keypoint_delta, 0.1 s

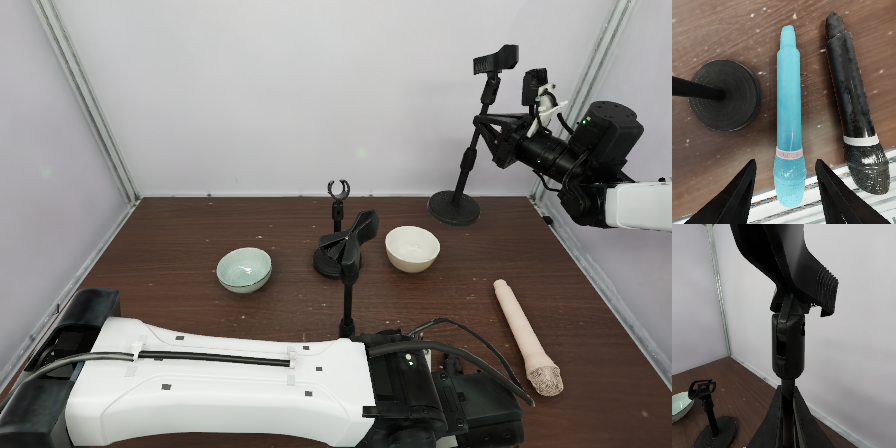R 261 254 600, -62 -13 77, 78 -2 63, 11. L 81 509 194, 11 93 36, 94 3 -34, 62. Camera 581, 0 63 77, 100 0 0

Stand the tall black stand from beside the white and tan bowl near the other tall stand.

R450496483460511445433513440 L500500500504500498496500502
